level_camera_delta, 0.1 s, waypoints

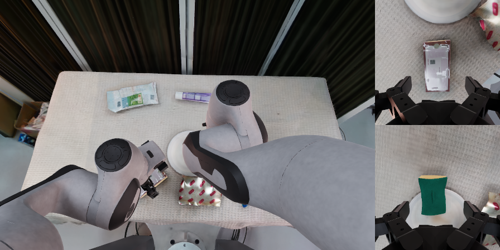R 84 735 237, -1 100 1, 19 1 -98, 85. L -148 752 112, 0 100 1, 62 1 -78, 85. Camera 846, -1 93 37, 100 1 0

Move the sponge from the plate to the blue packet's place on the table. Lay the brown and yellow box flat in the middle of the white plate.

R494513505499501499500 L503509501499498500500
